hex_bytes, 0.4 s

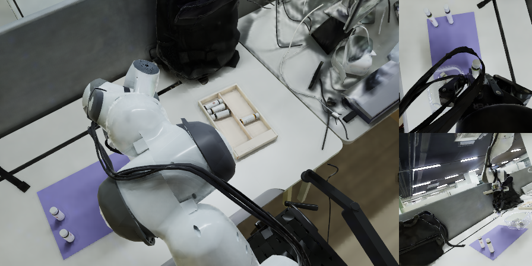R -256 989 541, -35 92 -18, -38 3 92, 21. Camera 1117, 0 86 51, 100 0 0

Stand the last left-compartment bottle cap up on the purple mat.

A0C7D692D80E9757CFFE8
